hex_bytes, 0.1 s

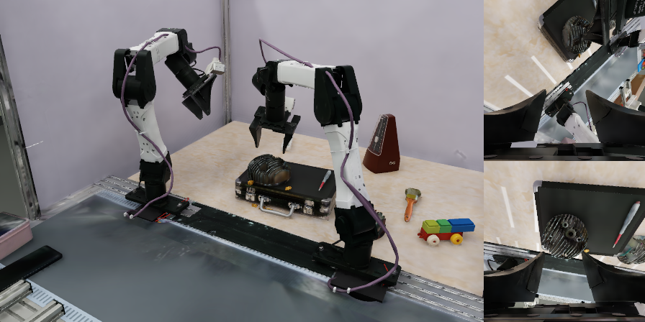R 91 499 1183, 5 94 33, 93 7 -36, 83. L -116 413 1247, 65 75 -11, 36 -44 -82, 84. Camera 670, 0 42 91, 100 0 0

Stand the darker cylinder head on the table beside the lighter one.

7F57F98098008008001DE8008008008008008001AC
